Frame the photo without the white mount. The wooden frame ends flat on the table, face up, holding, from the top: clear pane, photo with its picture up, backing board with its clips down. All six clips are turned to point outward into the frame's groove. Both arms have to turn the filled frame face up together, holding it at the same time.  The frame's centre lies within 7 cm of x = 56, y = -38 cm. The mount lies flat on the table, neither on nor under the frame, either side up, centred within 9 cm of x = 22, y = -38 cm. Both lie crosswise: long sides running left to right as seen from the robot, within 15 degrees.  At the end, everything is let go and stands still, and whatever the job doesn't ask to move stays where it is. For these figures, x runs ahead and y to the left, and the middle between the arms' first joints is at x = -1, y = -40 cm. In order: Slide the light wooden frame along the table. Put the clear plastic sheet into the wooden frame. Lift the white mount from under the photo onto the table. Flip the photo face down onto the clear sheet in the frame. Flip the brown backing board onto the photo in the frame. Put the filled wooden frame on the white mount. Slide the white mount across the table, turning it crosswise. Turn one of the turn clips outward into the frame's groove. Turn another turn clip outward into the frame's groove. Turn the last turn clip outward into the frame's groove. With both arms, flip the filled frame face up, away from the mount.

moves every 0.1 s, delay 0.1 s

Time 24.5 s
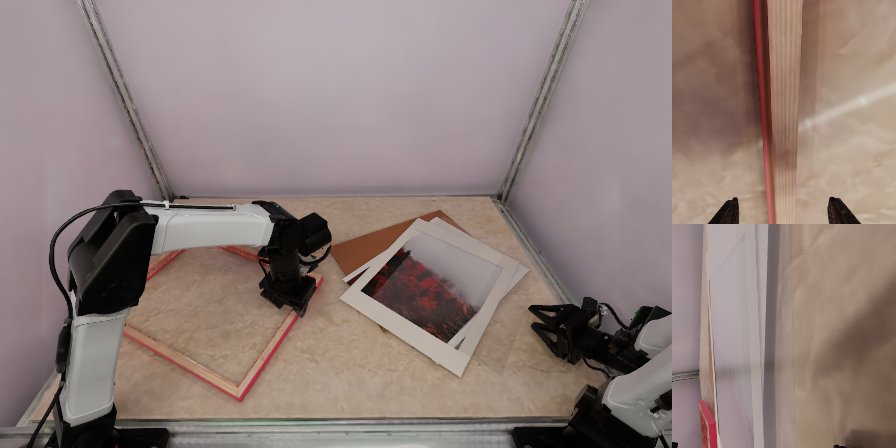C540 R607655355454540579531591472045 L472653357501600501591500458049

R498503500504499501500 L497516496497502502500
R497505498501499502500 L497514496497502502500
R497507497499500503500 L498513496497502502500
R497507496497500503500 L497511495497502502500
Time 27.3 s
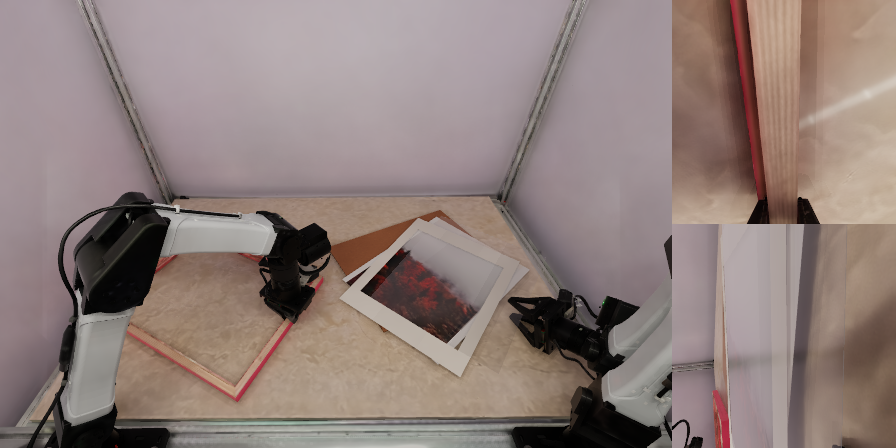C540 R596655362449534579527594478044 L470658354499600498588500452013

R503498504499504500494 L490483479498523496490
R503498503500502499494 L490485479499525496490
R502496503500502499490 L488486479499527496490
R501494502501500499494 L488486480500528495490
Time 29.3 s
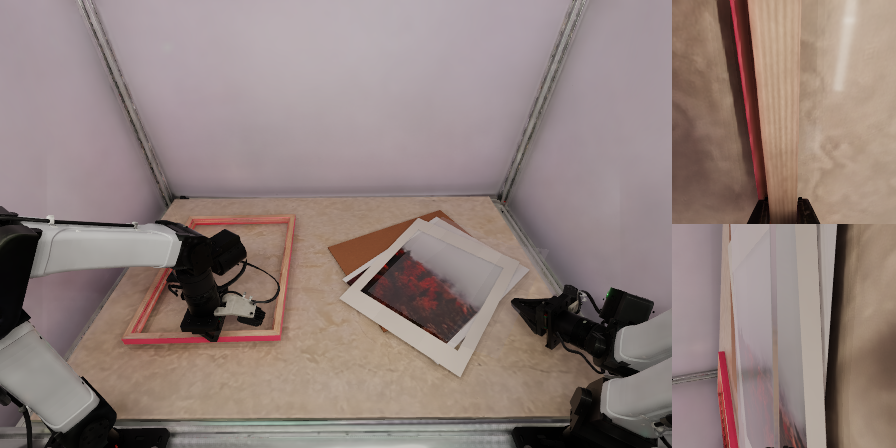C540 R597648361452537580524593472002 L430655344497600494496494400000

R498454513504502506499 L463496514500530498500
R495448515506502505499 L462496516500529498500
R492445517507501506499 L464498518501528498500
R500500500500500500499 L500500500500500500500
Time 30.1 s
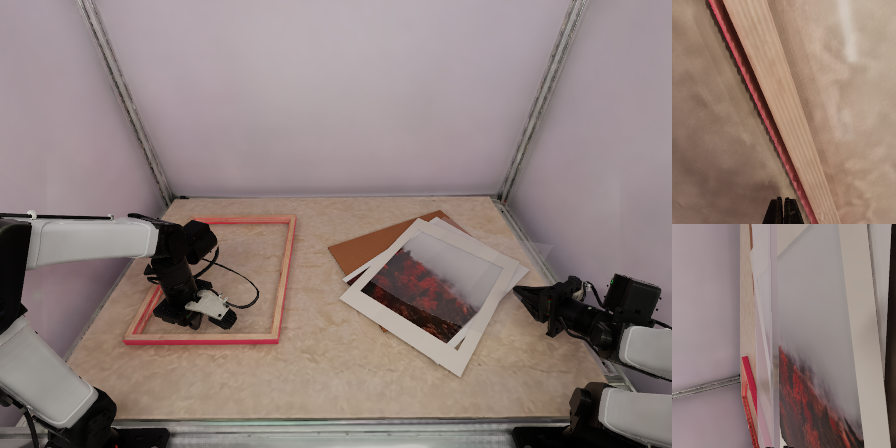C540 R595639362453534581517594470002 L419655349498600494471493404000

R500489503505499498499 L496500500
R500491503504499498499 L497500500
R500490503505499498499 L497500500
R500491503504499498499
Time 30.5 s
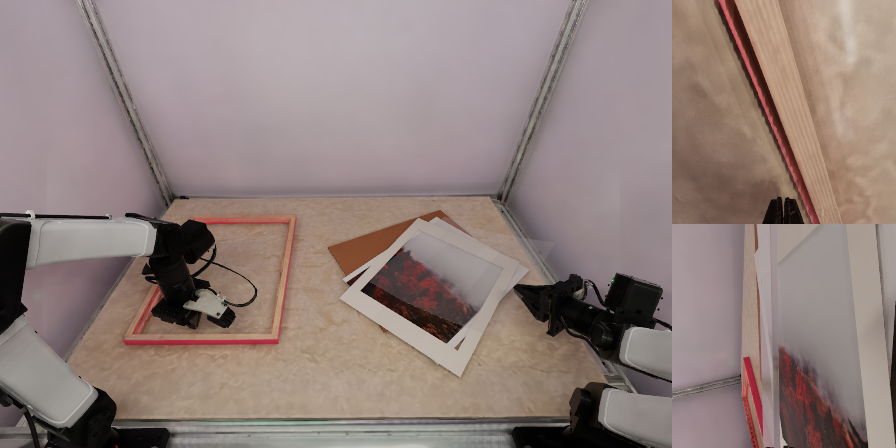C540 R596639362454534582517594471002 L418655349498600494472493404000

R500492502504499498499
R500493502503499499499
R500495502
R499496502
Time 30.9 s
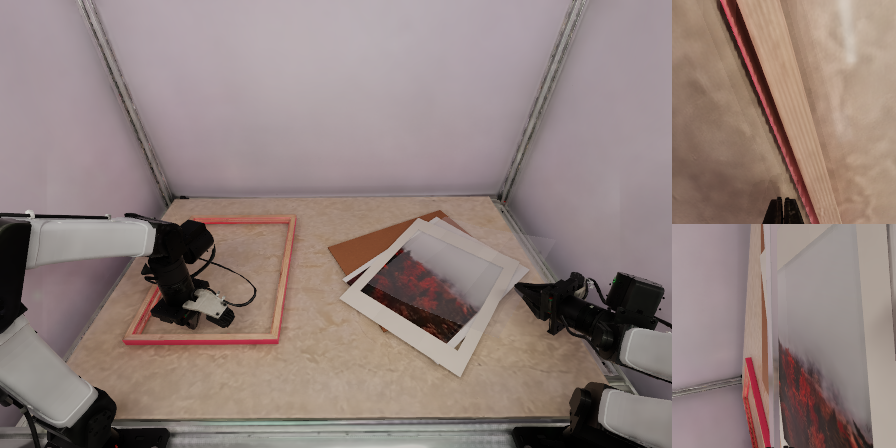C540 R596638363454533582518594473002 L418655349498600493473493404000

R499497501
R499498501
R499498501
hold
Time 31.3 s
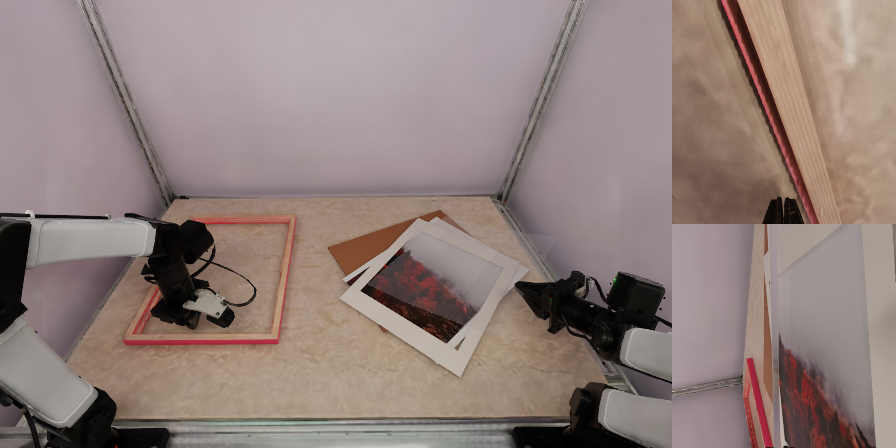C540 R596637363454532583519595474002 L418655349498600493473493404000

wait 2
L502498499
L508497498501497500500
L515494495501492500500
L523491491502488500500
L530487488503485500500
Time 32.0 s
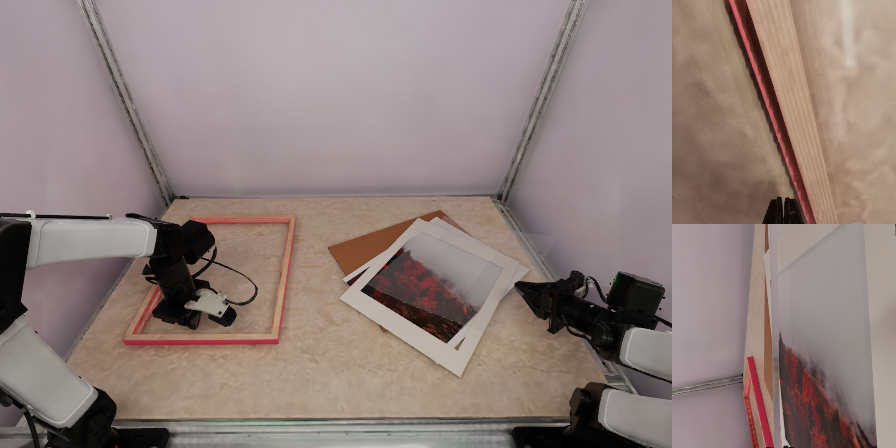C540 R595637363453532583518595474002 L419655348498600494478493403000

L531484487504482500500
L528484486504481499500
L523485489503482499500
L516488493503485499500
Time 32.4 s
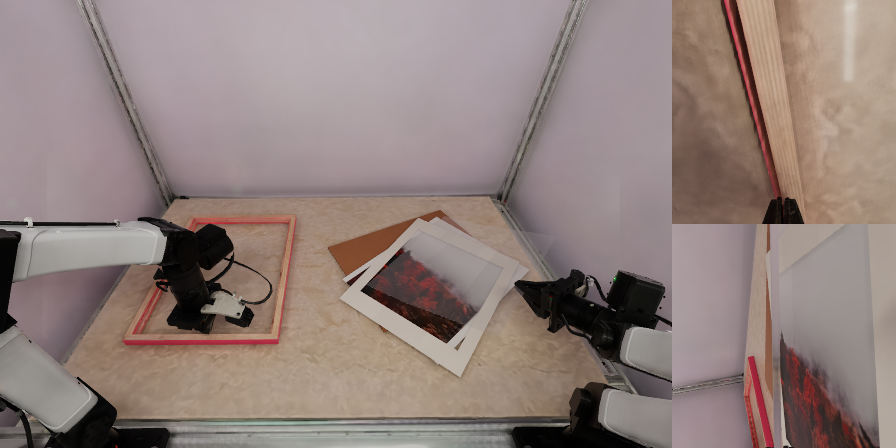C540 R595637363453532583519595474002 L429652344499600497492497400000

L510491497502490500500
L506492500502494500500
L504492501502497500500
L504492502
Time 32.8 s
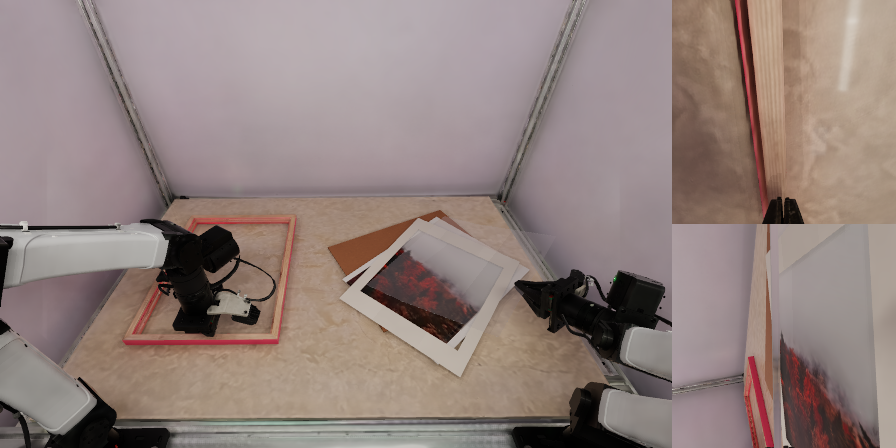C540 R595637363453532583519595474002 L431652342499600497501497400000

L504492502
L504492503
L503493504
L503494505
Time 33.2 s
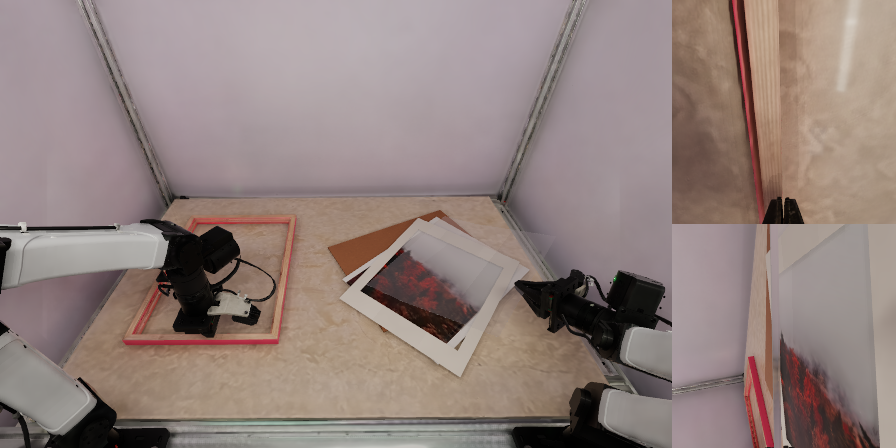C540 R595637363453532583519595474002 L431651341498600496502497400000

L502495505
L501498503
hold
hold
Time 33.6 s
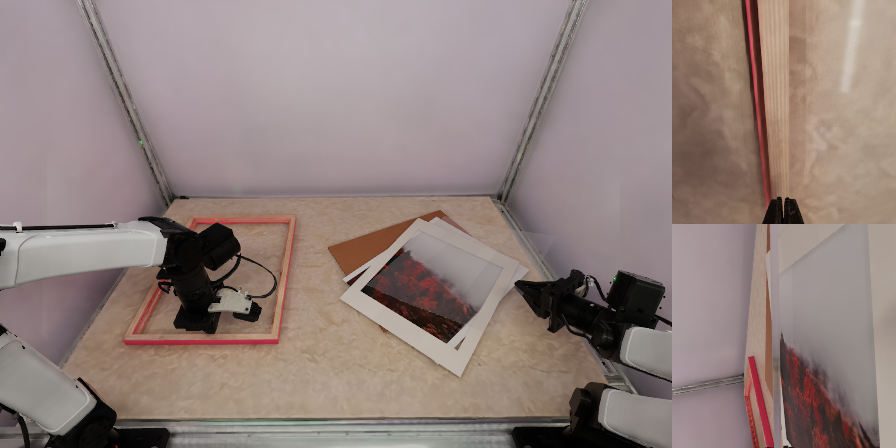C540 R595637363453532583519595474002 L431650343499600498502498400000

hold
L500502500500501499540
L501503501500500499540
L501507501500500499538
L501510501500500499510
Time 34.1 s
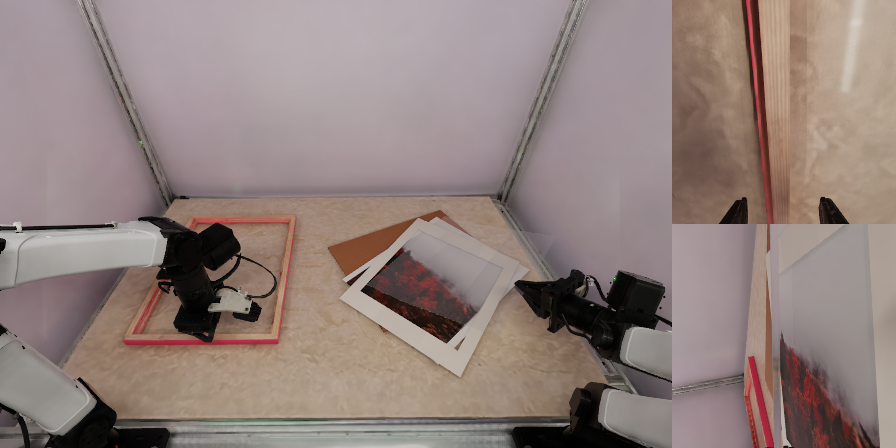C540 R595637363453532583519595474002 L431650343499600499502499400040

L501514500500500500506
L500519499
L499523497
L497526495497501501500
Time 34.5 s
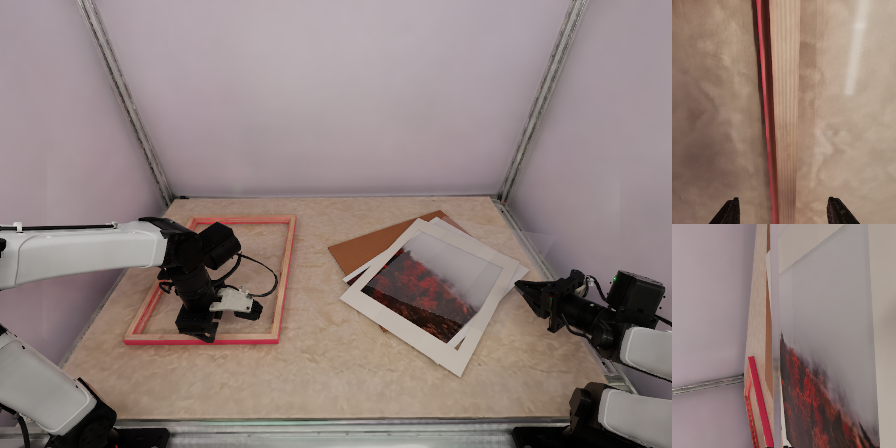C540 R595637363453532583519595474002 L432650344500600500502500400048

L497525495497501501500
L497524496497500501500
L498521496
L498520495
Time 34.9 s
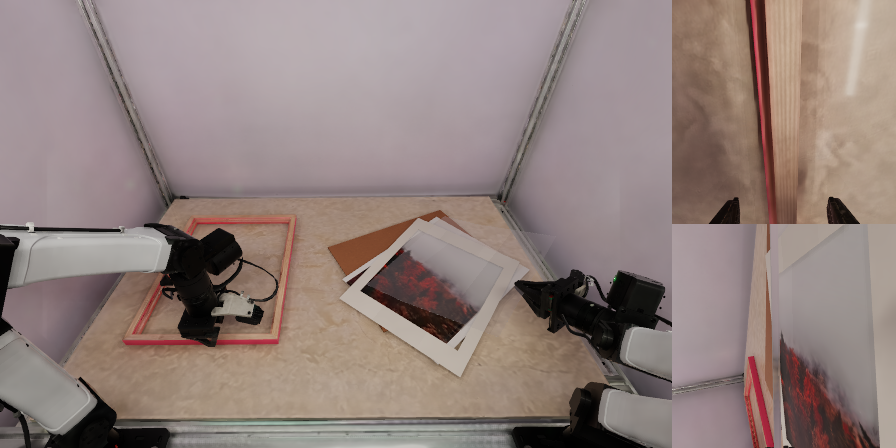C540 R595637363453532583518595474002 L432654344500600500502500400048

L497518494497501501500
L496516494497501501500
L496514494497500501500
L496514493497501502500
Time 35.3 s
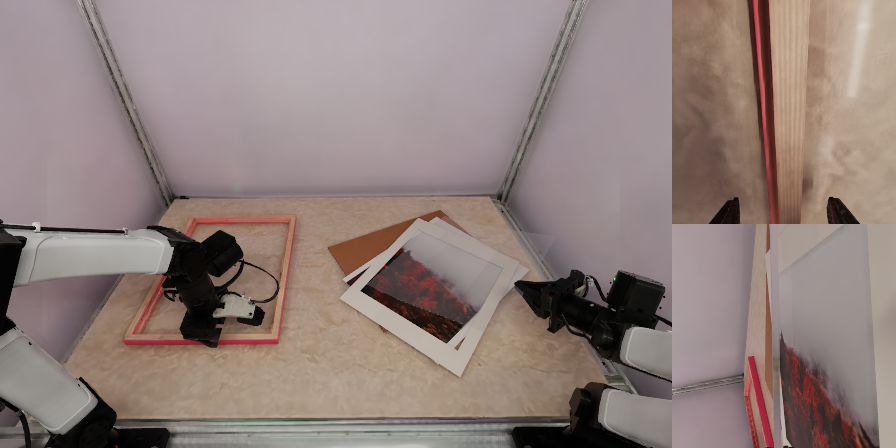C540 R595637363453532583518595474002 L432655344500600501502501400048

L496514492496501502500
L496514492496501502500
L496512494497500502500
L498507496
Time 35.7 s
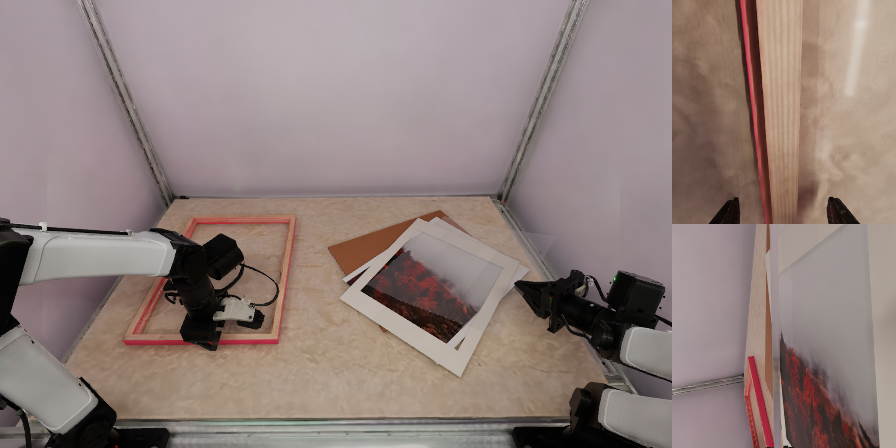C540 R595637363453532583518595474002 L431658343498600498502498400048

hold
hold
hold
hold
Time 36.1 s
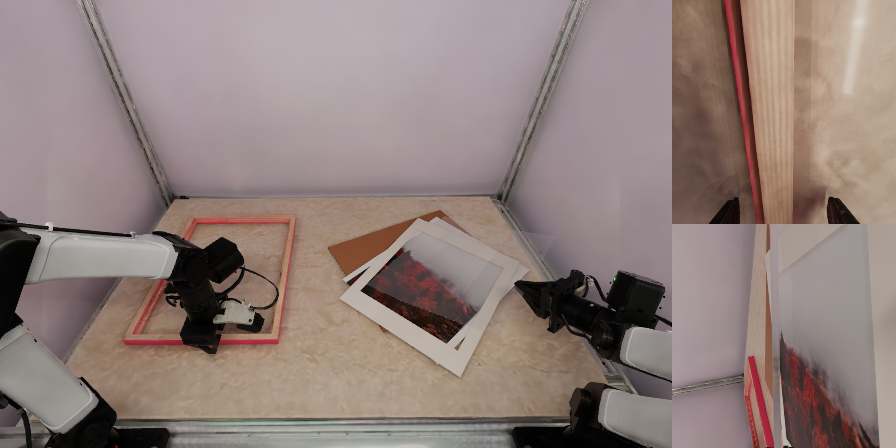C540 R595637363453532583518595474002 L431659343499600499502499400048

hold
hold
R499490502502500501499
R496470504504499503499
R494460505506499505499
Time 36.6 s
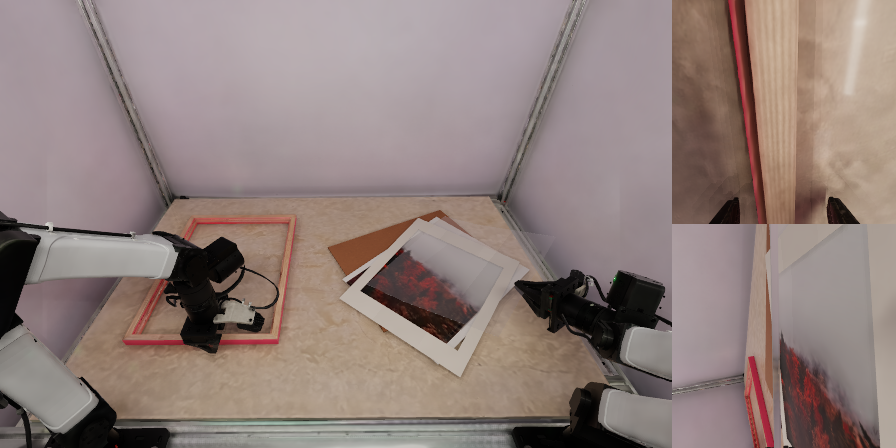C540 R595636363453531583518595474002 L432659343499600499502499400048

R494465503505499504499
R495483500502499504499
R496500498498499504499
R497503498498499503499
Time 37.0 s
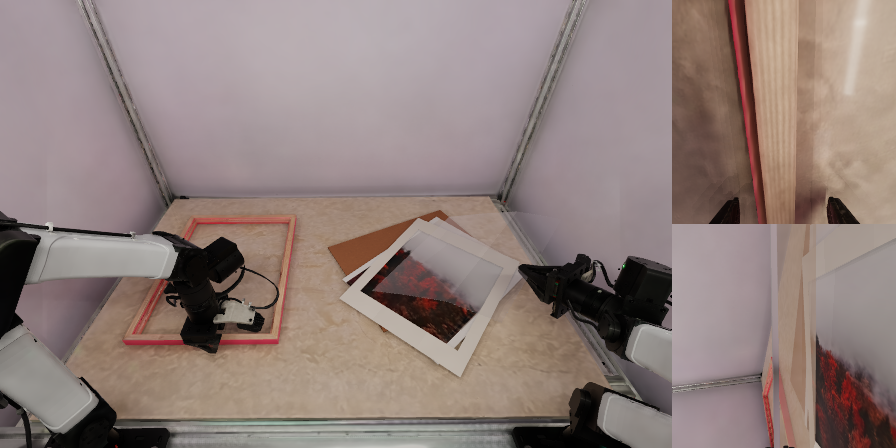C540 R595626365453525584516597480002 L432659343499600499502499400048

R498501498
R498500498
R498500498
R498500499
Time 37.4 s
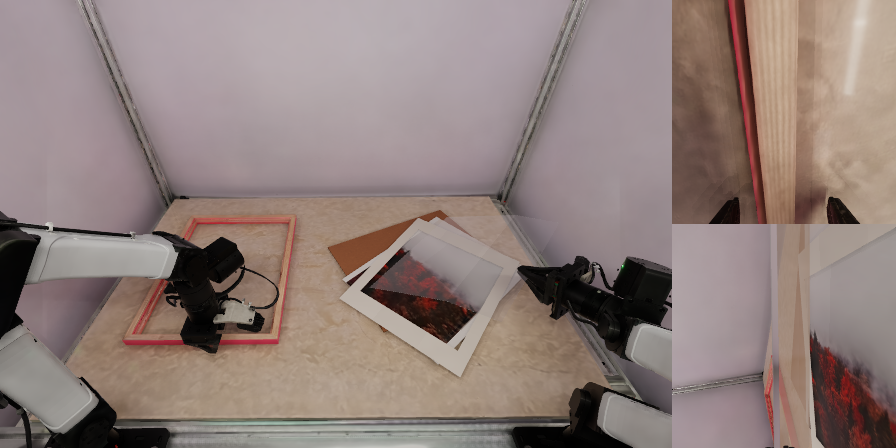C540 R594627365452526584514597478002 L432659343499600499502499400048

hold
hold
hold
hold
R500498499 L500499500499500500460
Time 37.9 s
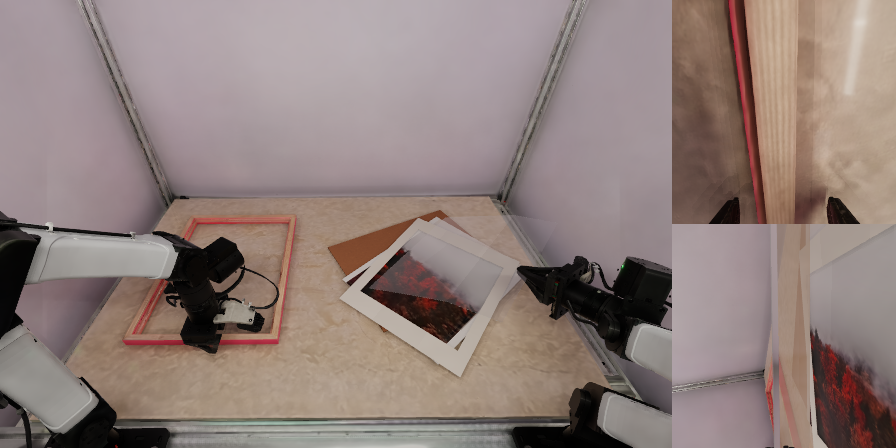C540 R594627365451526583514597479002 L432659343499600499502499400048

R500496499500501501499 L500499500499500500460
R499489501 L500499500500500500467
R499483502501502503499 L500499500499500500487
R498474506503502504499 L500499500499500499487
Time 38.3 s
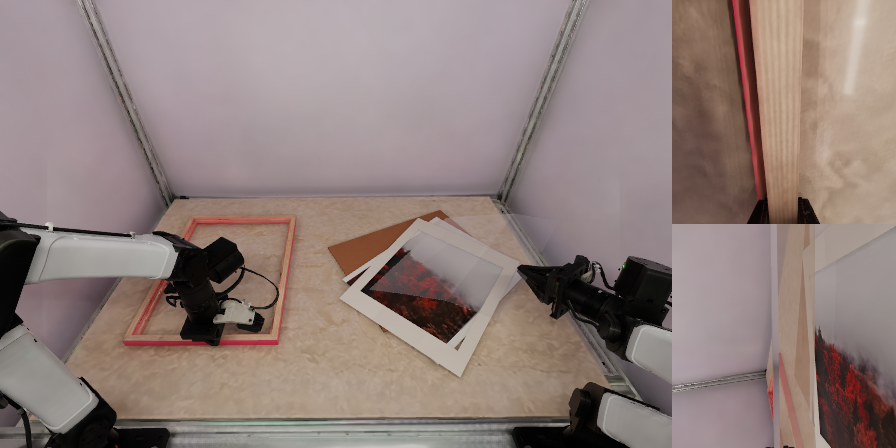C540 R594625364451525584513597479002 L431659343499600499502499400013

R499465511505503504499 L500499500500500500487
R497456516508504504499 L501496500499501499490
R495450520510504504499 L501493500498501500490
R492448522512504505499 L499491501497501500490
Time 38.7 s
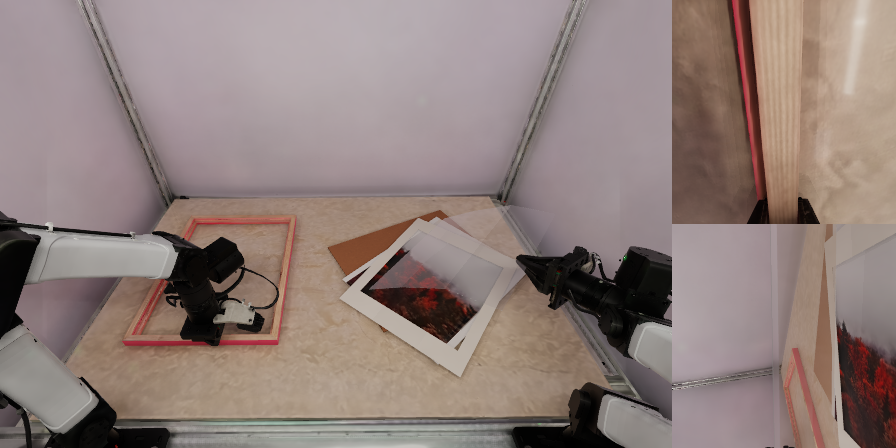C540 R591618366449520584509598482002 L431659343499600499501499400013

R490447524513504505499 L499489500497503500490
R491454523512504505499 L495490502497505500490
R492460522511503505499 L491491503497508500490
R496472518508503504499 L486492504498511499490
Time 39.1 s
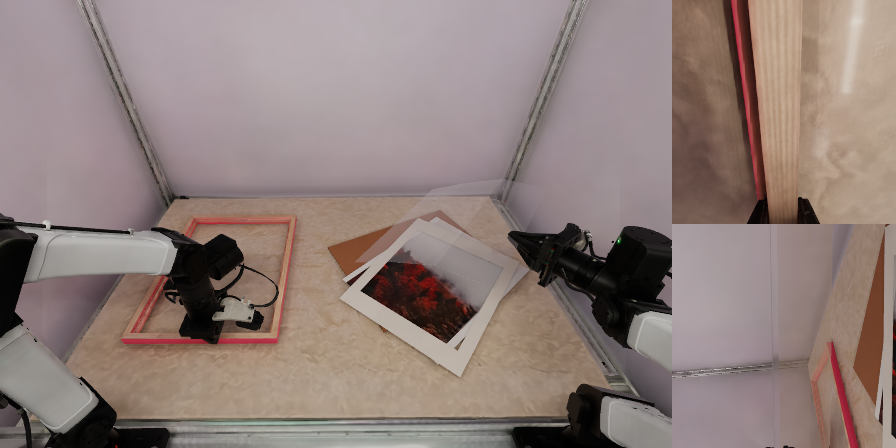C540 R584606371445510583504600491002 L431657343499600497501497400013

R497479515506503503499 L483494504498514499490
R501482510505504501499 L481495505498518499490
R503481508506504500499 L480496506499520499490
R506482507506505499499 L480497508499522499490
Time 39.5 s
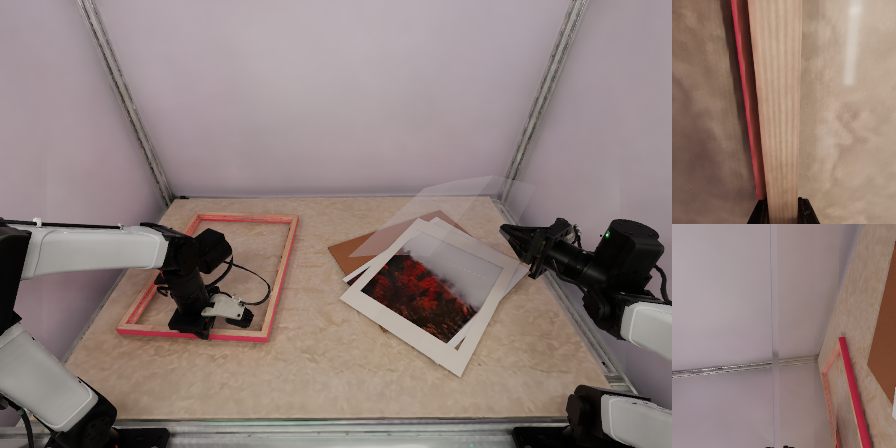C540 R582605373443508582500600490002 L425656346498600496491496400014

R506484506506504499499 L480497509499523499490
R506485506506504499499 L480497510499524499490
R506486506505504499499 L481497512499524499490
R505487505505504499499 L482498514500524499490
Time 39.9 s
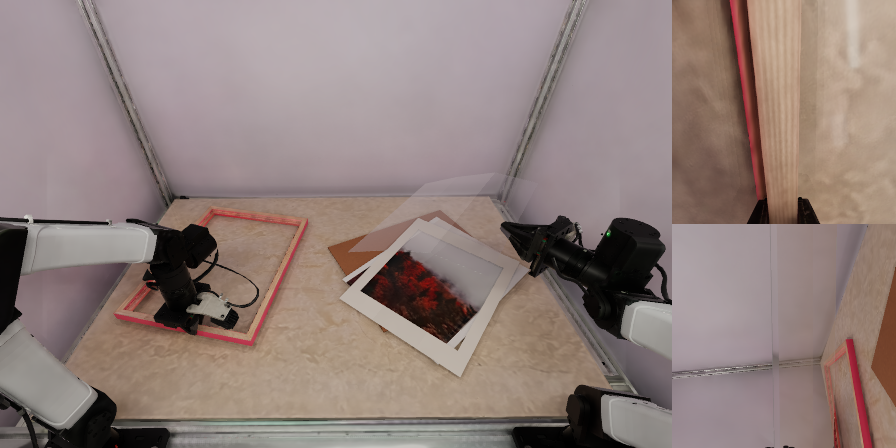C540 R582604374444506583500600492002 L418656348498600496478496403014

R504491504503503499499 L484499516500523499490
R503497502 L487501517501521499490
L490503517501519498490
L493505514501515498490
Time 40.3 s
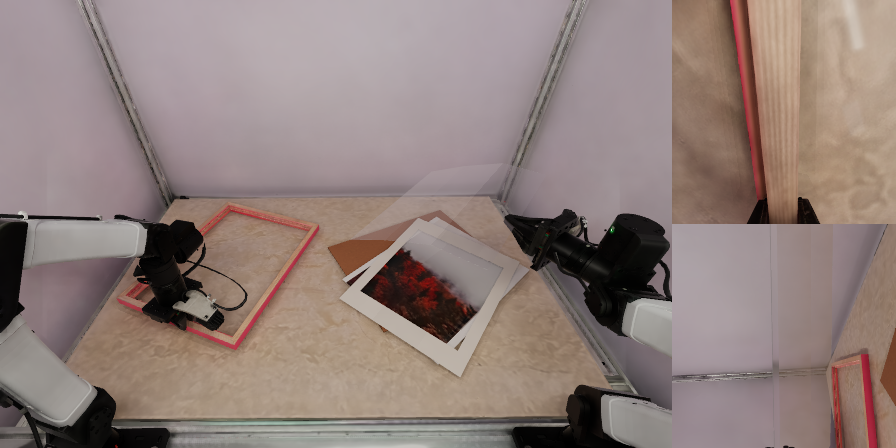C540 R583601375447504585501600496002 L412656351498600496461495408014

L496505513502513498490
L499506510502509498490
L501508508502507498490
L502507506502505498490
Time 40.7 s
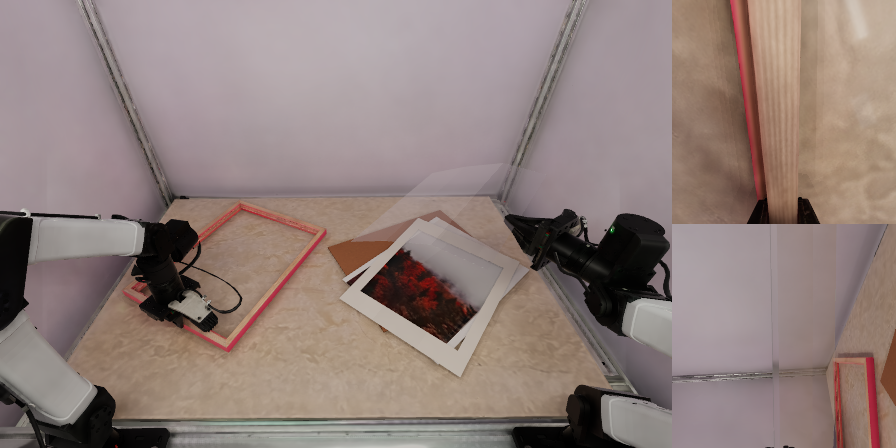C540 R583601375447504585501600496002 L411657353498600497454497411014

L501507505501504498490
L501506504501503499527
L501506503501502499527
L501505503501502499525
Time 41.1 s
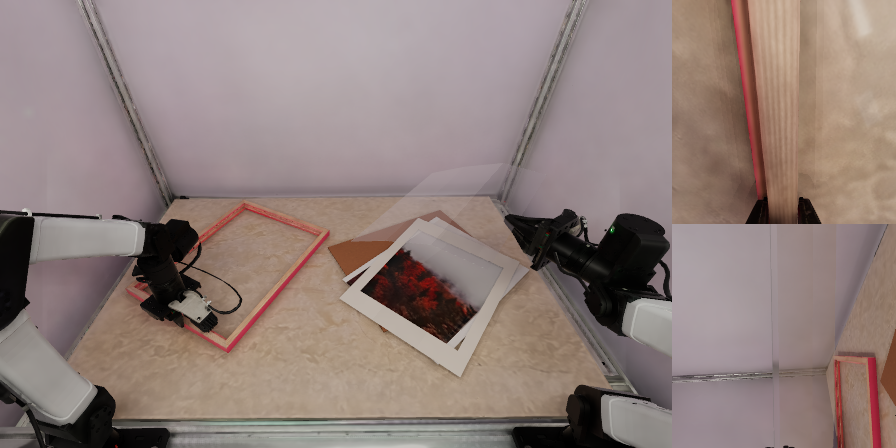C540 R583601375447504585501600496002 L411658354498600498452497412039

L501505503
L501505502
L500504501
L500503501
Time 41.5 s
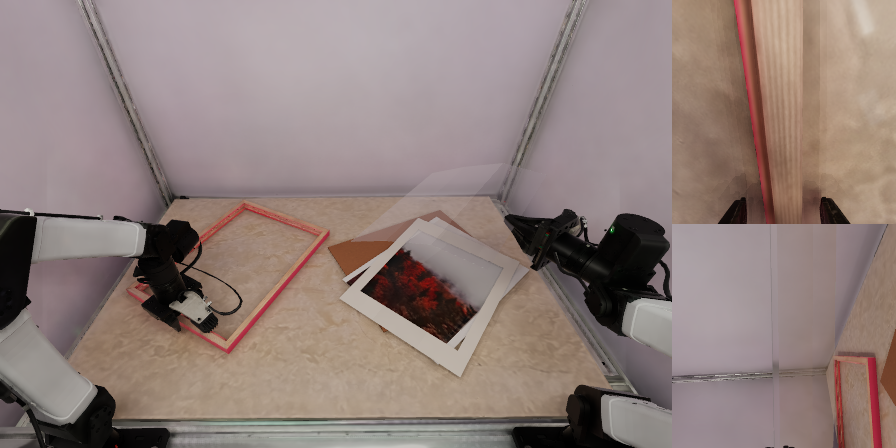C540 R583601375447504585501600496002 L411659354499600499451498413040

hold
hold
L501495497499492496500
L504490495498484493500
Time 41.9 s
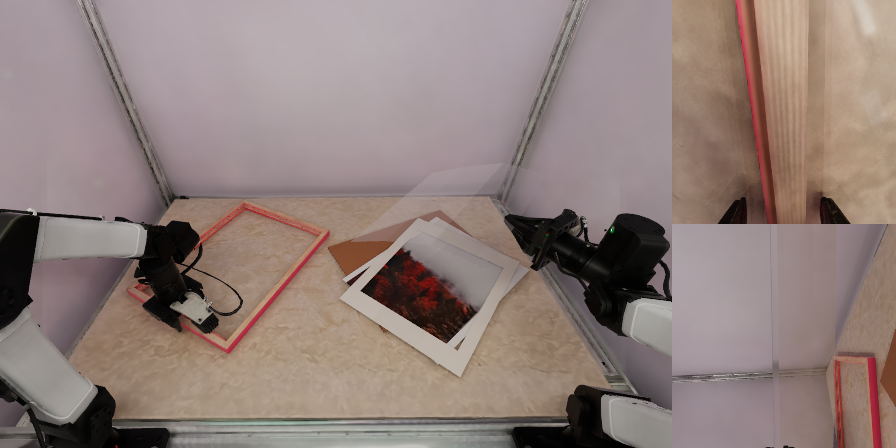C540 R583601375447504585501600496002 L411659355499600499451499413040

L505479494499473487510
L507468493499463483510
L506454495501454478515
L506446496501449475510
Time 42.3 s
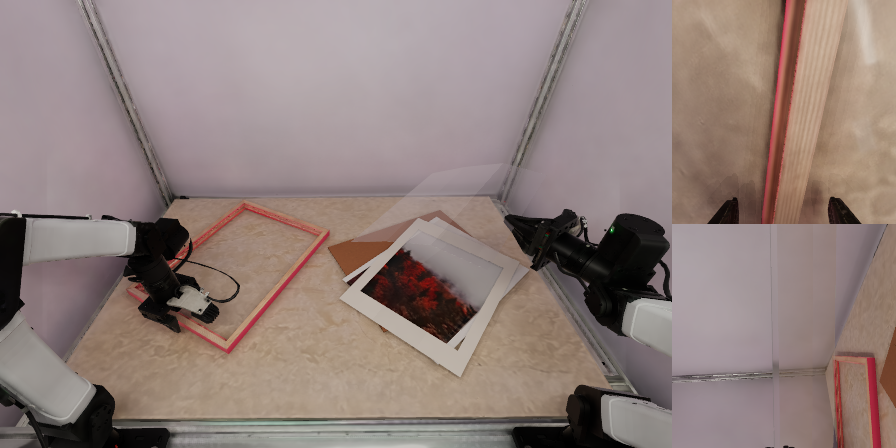C540 R583601375447504585501600496002 L411654354513599501477504403052

L505442497501447472516
L504441498501448471510
L503439500501450469516
L502438502501451468510
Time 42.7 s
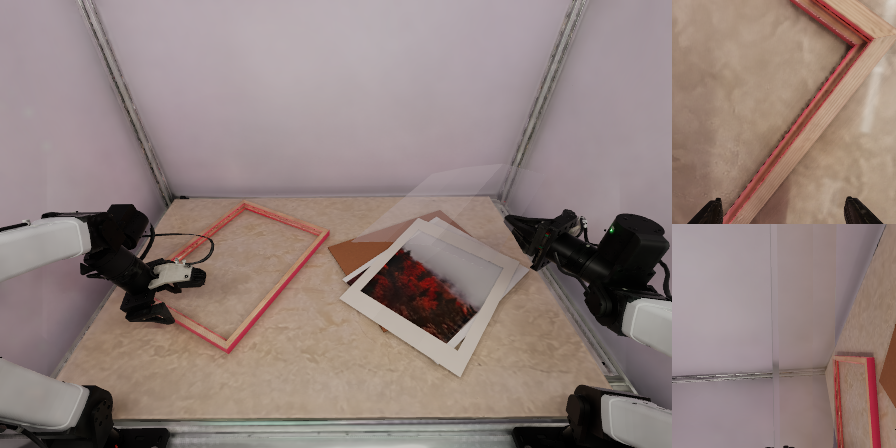C540 R583601375447504585501600496002 L410640353532593517528508404071

L501437503501454466516
L500435504501456466510
L499434504502459464510
L498433504503461464500
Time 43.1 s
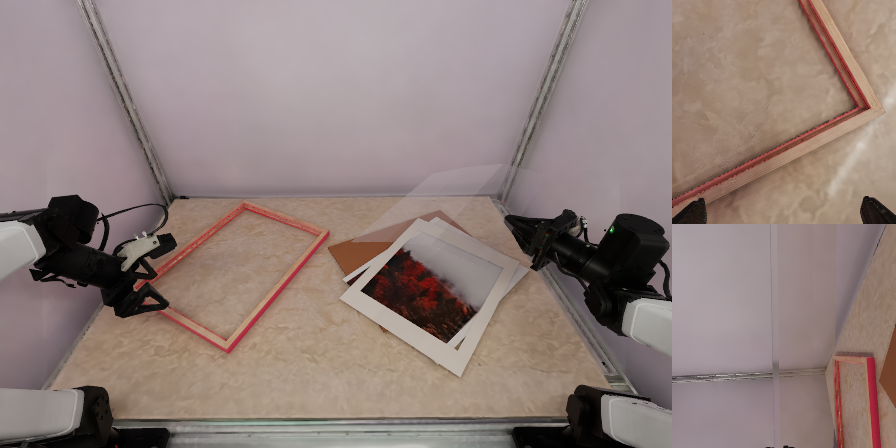C540 R583601375447504585501600496002 L407627352544584533564497423087

L496433503504464464500
L494433502504466464500
L493438502505472468500
L493444502506477472500
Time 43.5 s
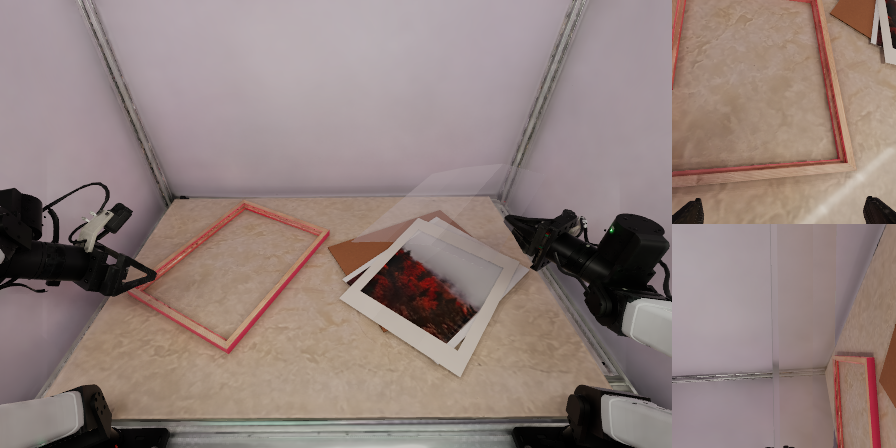C540 R583601375447504585501600496002 L402611353549566557586475455090

L495456501506484480500
L496464501506489487500
L499472501505494493500
L502477501505498496500
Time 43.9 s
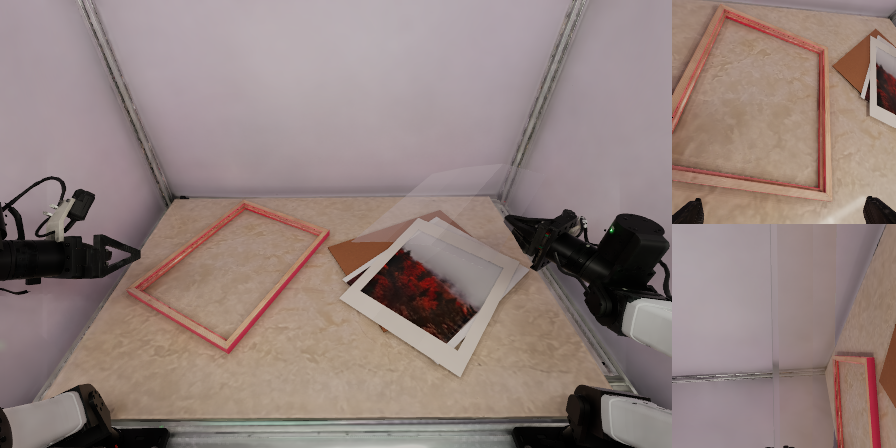C540 R583601375447504585501600496002 L399604353549558565587463467090

L503480501505499498500
L503482501505500498500
L503482501505500499500
L503482501505500499500
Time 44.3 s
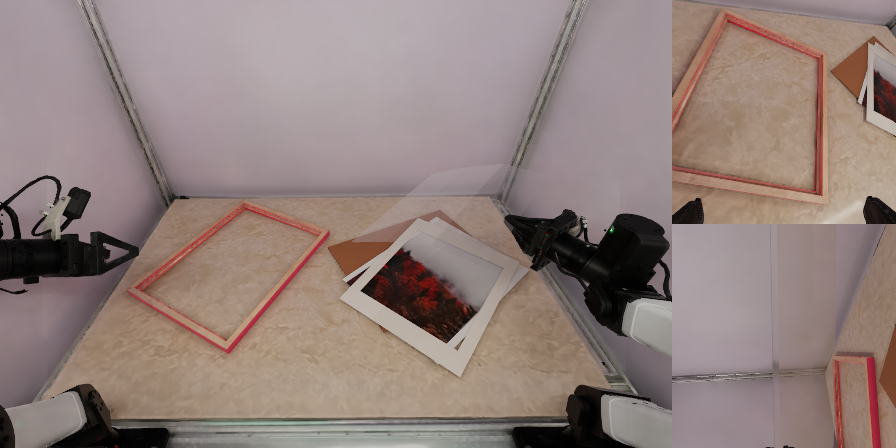C540 R583601375447504585501600496002 L399603353549556566587462468090

L503484501504500499500
L502489501
L501496500
hold
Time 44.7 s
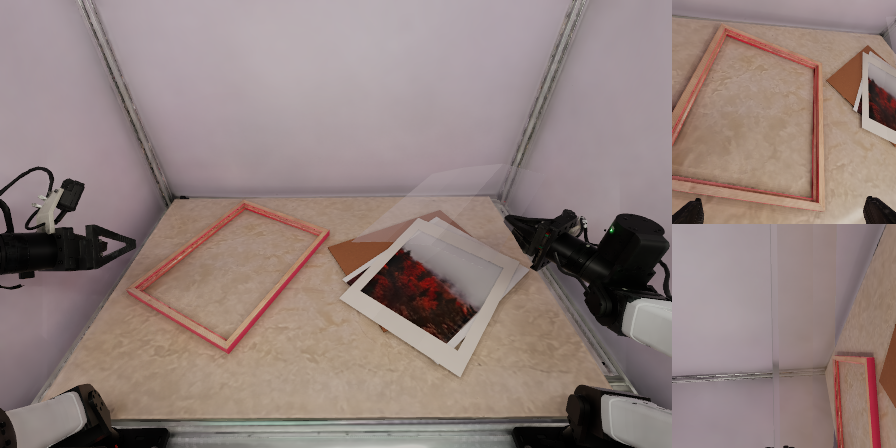C540 R583601375447504585501600496002 L400599353549553569587463467090

hold
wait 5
R497500502500502500499
R495500505501504500499
R486499507501505500499
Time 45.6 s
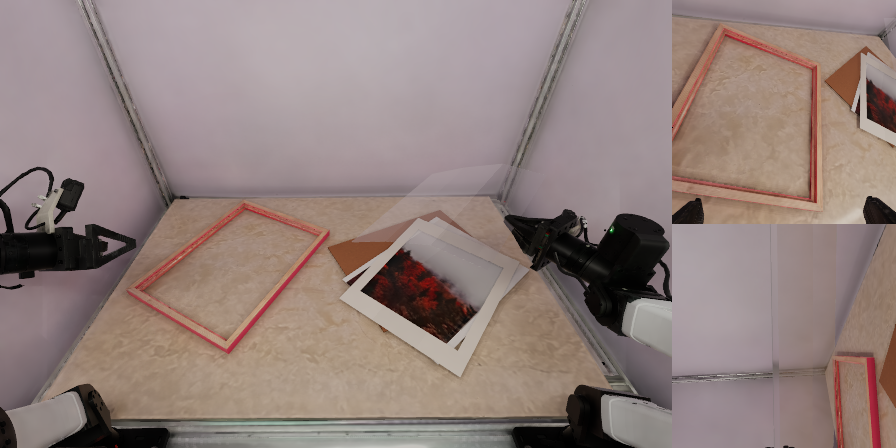C540 R583601375447504585501600496002 L400599353550553568586462467090

R479498508502506500499
R469496509503507500499
R463494510504507500499
R454493510505506500499
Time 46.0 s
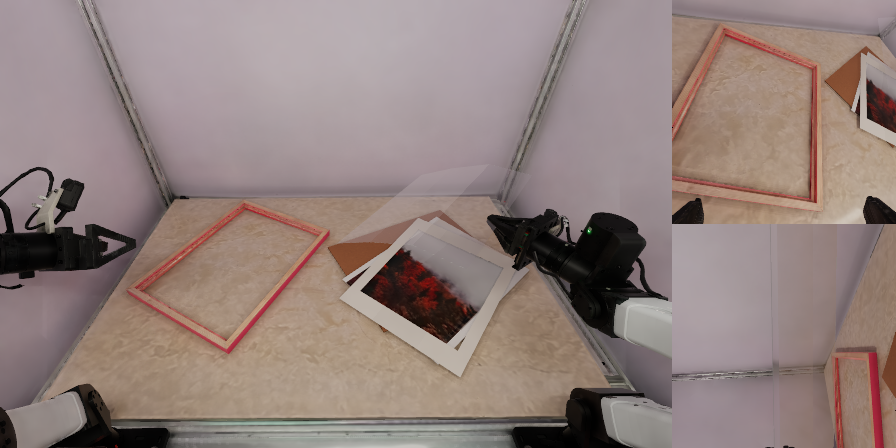C540 R573602376447505584502600495002 L400599353550553568586462467090

R450491511506506501499
R446487512507506502499
R445481513508505502499
R444477513509505503499
